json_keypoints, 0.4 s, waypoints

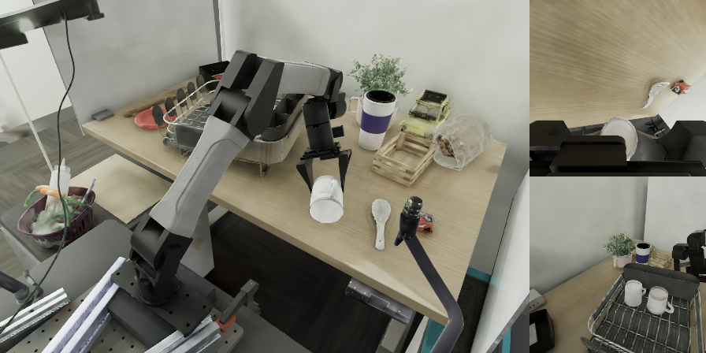R 375 -143 286, -24 -43 -87, 37 -87 33, 63. Camera -204 -362 784, 66 44 -61, 56 -83 1
{"arm": {"points": [403.1, -91.4, 390.4, 359.5, -106.7, 272.1, 390.1, -179.2, 299.5]}}

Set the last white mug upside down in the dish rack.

{"arm": {"points": [353.7, -39.2, 511.2, 355.0, -23.4, 390.4, 376.6, -59.4, 393.3]}}
